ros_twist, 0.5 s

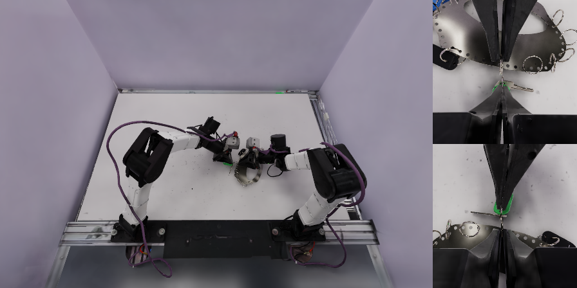R 285 -104 41, 14 93 -34, 99 -15 -2, 2. L 292 -59 38, -24 -82 -52, -97 20 15, 2. Camera -110 11 854, 52 -1 -86, -1 -100 0

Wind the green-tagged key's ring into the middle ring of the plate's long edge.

right_twist: {linear: {x: 0.001, y: -0.001, z: -0.002}, angular: {x: 0.00, y: 0.00, z: 0.00}}
right_gripper: {position: 0.000}
left_twist: {linear: {x: -0.001, y: -0.001, z: 0.003}, angular: {x: -0.01, y: 0.00, z: -0.01}}
left_gripper: {position: 0.000}
